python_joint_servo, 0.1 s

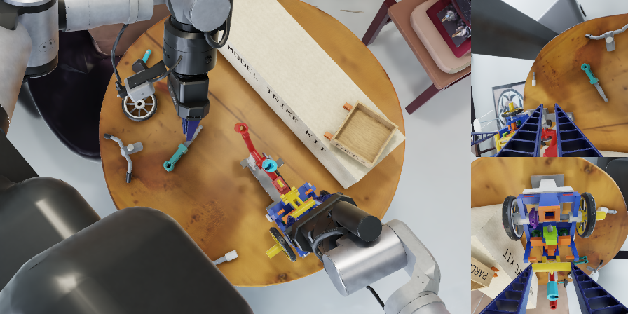R joints -74 -48 100 -97 -72 31 80, 314 -58 196, 3 30 -95, -99 12 0, 54. L joints -43 47 -51 -66 98 87 -79, 248 190 218, -53 -37 -76, 30 76 -58, 19. Camera 166 -33 1312, 11 12 -99, 74 -67 0
right.servo_j([-1.287, -0.831, 1.750, -1.690, -1.261, 0.547, 1.391])
right.gripper.move(0.054)
left.servo_j([-0.753, 0.827, -0.882, -1.160, 1.704, 1.527, -1.387])
left.gripper.move(0.019)

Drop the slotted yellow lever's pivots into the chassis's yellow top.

right.servo_j([-1.361, -0.725, 1.723, -1.687, -1.219, 0.774, 1.524])
right.gripper.move(0.052)
left.gripper.move(0.018)
